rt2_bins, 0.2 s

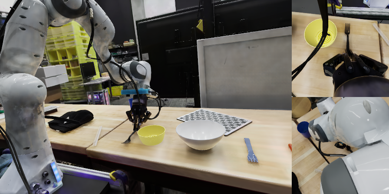R 367 -210 22, -55 0 -83, 0 100 0, 14. Camera -374 -594 371, 89 38 -23, 36 -92 -13

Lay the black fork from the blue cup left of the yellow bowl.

0 128 128 128 128 128 128 175
